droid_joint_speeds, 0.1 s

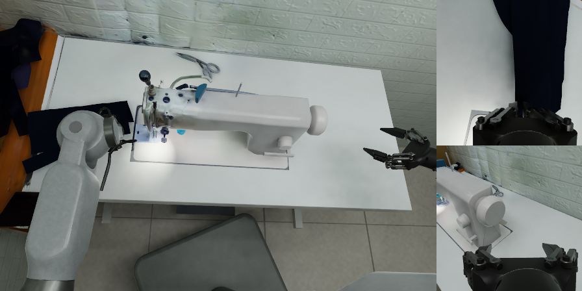R joints 83 -74 -86 115 5 -30 -78, 291 -453 198, 75 31 -59, 36 -93 -4, 89. L joints 27 -61 9 -79 -135 -15 -68, 593 159 48, 37 -14 -92, 91 -13 39, 10. Camera 211 144 865, 28 -27 -92, -39 -91 15

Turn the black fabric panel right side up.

[0.00, 0.00, 0.00, 0.00, 0.00, 0.00, 0.00, 0.00, 0.01, 0.00, 0.00, -0.01, 0.01, -0.01, 0.00, 1.00]
